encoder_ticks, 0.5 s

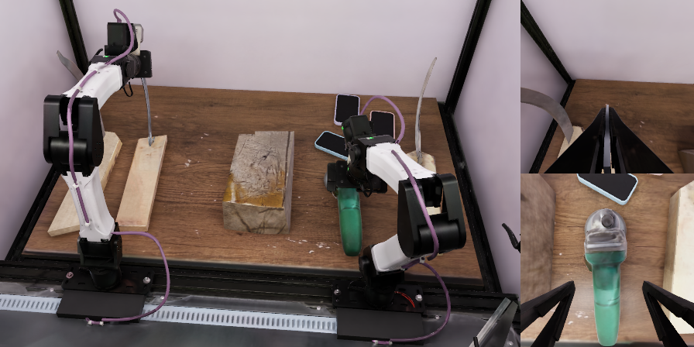R joints 16 63 41 -41 6 13, 254 -252 110, 46 1 -89, 2 -100 0, 87. L joints 0 94 81 -17 -3 -3, 498 316 276, 87 6 -50, 7 -100 0, 3. Camera -668 -92 1045, 71 5 -70, 8 -100 0
2229,2763,2512,1579,2122,2199,87,2046,3115,2966,1854,2014,2019,3

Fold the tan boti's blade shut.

2229,2763,2512,1580,2122,2199,88,2060,3394,3386,1508,2036,2023,0
